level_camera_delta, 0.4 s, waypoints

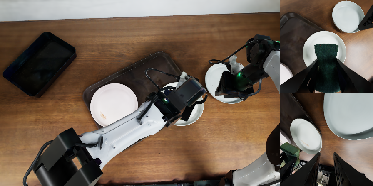R 283 678 257, -26 96 -9, 96 25 -13, 32. L 136 674 226, 32 86 40, 87 -10 -48, 41. Camera 789, 0 93 36, 100 1 0

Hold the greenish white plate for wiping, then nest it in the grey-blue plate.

R472492490501502496501 L500501500500501500495
